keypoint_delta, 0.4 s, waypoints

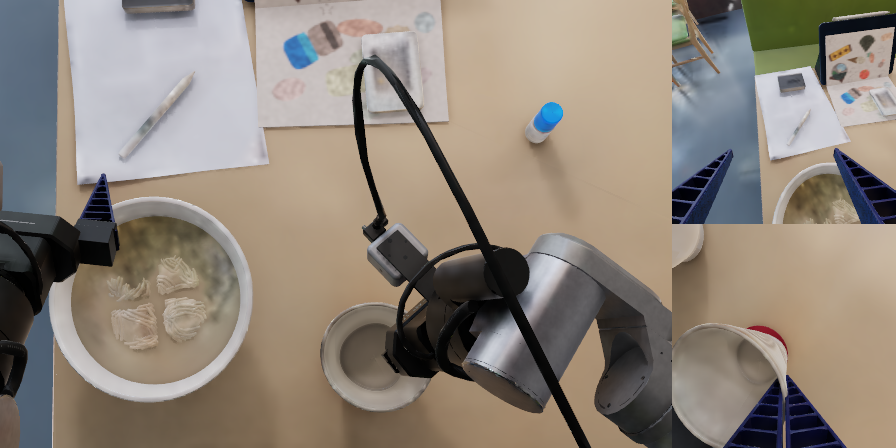R 77 943 55, -31 95 8, 73 19 66, 5. L -262 799 179, 8 59 81, 99 0 -11, 103. Camera 1031, 0 99 17, 100 0 0

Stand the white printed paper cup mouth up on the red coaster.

R494510495504502501496500495
